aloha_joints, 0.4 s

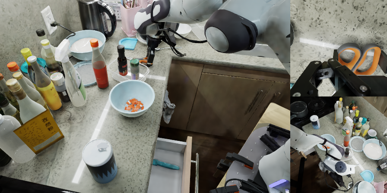R joints 4 52 -24 -82 39 132 -77, 726 -158 7, 13 12 -98, -67 74 0, 68. Camera 178 492 666, 44 -50 -74, -75 -66 0
[0.076, 0.913, -0.422, -1.428, 0.686, 2.299, -1.351, 0.77]

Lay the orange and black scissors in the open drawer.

[0.077, 0.906, -0.420, -1.437, 0.683, 2.300, -1.368, 0.32]
